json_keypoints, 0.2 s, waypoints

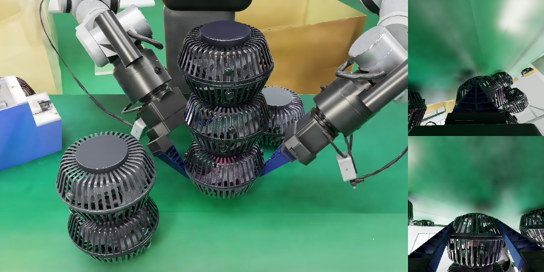R 386 -7 51, 42 52 -74, -84 54 -9, 98. L 424 103 58, 15 -65 -75, 90 -22 37, 0. Camera 976 -3 596, -77 0 -63, 0 100 0
{"right": {"points": [335.7, -69.2, 140.2, 435.1, -38.4, 56.4, 336.8, 25.1, 45.6]}, "left": {"points": [406.6, 180.4, 148.1, 433.5, 100.7, 61.9, 415.4, 105.1, 54.5]}}

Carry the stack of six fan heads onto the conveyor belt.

{"right": {"points": [361.2, -39.9, 147.1, 463.0, -10.3, 66.0, 368.6, 57.3, 55.9]}, "left": {"points": [424.6, 192.3, 143.2, 463.3, 111.5, 62.6, 445.6, 114.4, 53.7]}}
